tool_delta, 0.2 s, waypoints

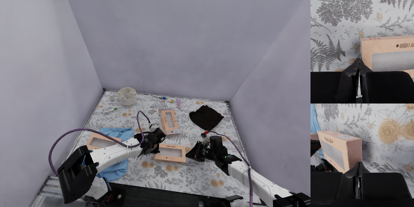R 216 742 256, -59 66 46, 71 70 -10, 0. L 21 737 286, 20 87 45, 98 -16 -14, 0. Camera 805, 2 75 66, 100 -3 0

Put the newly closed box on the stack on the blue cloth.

R509450476505501501500 L522526458483500499500
